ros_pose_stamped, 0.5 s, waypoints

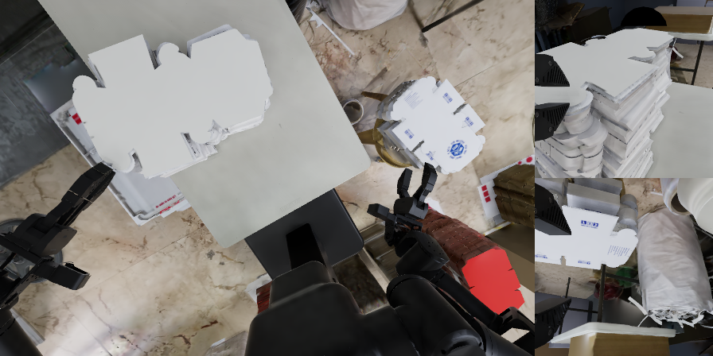R 48 -516 6, 53 -71 -46, 25 -39 89, 75. L 516 187 297, 35 -74 -57, -22 53 -82, 20. Camera 435 -162 781, -21 12 -97, -51 -86 0
right_pose: {position: {x: 0.0484, y: -0.5158, z: 0.0058}, orientation: {x: 0.817, y: 0.255, z: 0.171, w: 0.489}}
right_gripper: {position: 0.0754}
left_pose: {position: {x: 0.5162, y: 0.1869, z: 0.2972}, orientation: {x: -0.182, y: 0.868, z: -0.450, w: 0.109}}
left_gripper: {position: 0.0198}

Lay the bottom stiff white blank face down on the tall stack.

right_gripper: {position: 0.0753}
left_pose: {position: {x: 0.4989, y: 0.2244, z: 0.3378}, orientation: {x: -0.186, y: 0.863, z: -0.456, w: 0.110}}
left_gripper: {position: 0.0345}
